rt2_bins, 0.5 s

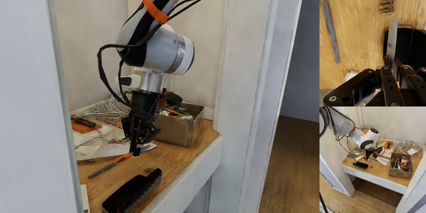R 592 54 98, -1 32 -95, -100 -2 1, 10. Camera 202 413 413, 60 -72 -33, -77 -64 0

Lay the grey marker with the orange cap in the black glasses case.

0 116 158 108 131 135 166 255
